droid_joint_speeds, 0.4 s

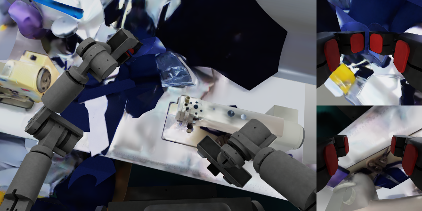R joints 67 109 119 103 -8 48 -94, 227 -188 67, 11 -13 -98, 75 67 -1, 106. L joints -155 -96 138 -64 -29 84 95, 727 150 100, 49 -20 -85, -43 79 -44, 2. Camera 69 55 1126, 37 -2 -93, -3 -100 1

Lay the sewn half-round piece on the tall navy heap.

[0.00, 0.00, 0.00, 0.00, 0.00, 0.00, 0.00, 0.00, -0.12, -0.05, -0.03, 0.13, -0.06, 0.04, 0.04, 0.47]
